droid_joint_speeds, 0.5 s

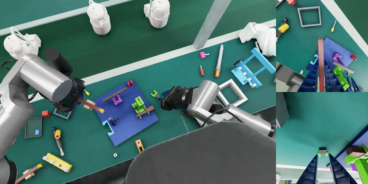R joints -10 -44 29 -112 149 -59 -79, 367 -169 37, 43 24 -87, -50 87 0, 26. L joints -61 49 -43 -99 69 97 -8, 411 163 195, 9 -2 -100, 71 -70 8, 12. Camera 144 23 878, 31 -11 -94, -33 -95 0

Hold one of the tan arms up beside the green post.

[0.00, 0.00, 0.00, 0.00, 0.00, 0.00, 0.00, 0.74, -0.23, -0.52, -0.52, 0.07, -0.39, -0.10, 0.08, 1.00]
